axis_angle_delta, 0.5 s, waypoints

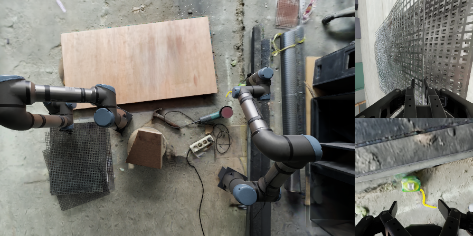R 682 -243 114, 0 0 -100, -96 -27 0, 88. L -290 801 60, -63 -40 -67, 56 36 -74, 21. Camera 181 68 1331, 3 2 -100, 47 -88 -1

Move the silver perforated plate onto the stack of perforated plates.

right position: 0.1 0.3 -0.4; rotation: 0.88 -0.37 0.31 0.2
left position: 0.2 0.1 -0.2; rotation: 0.31 -0.95 0.01 0.3; gripper: 0.5
